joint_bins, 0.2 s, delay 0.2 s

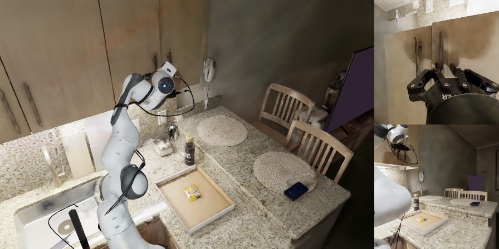R joints -86 -34 105 -59 82 132 -46, 494 663 740, 35 89 -29, -93 37 1, 44. Camera -152 -501 1354, 48 66 -58, 80 -59 0

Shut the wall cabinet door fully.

128 128 128 128 129 128 128 126
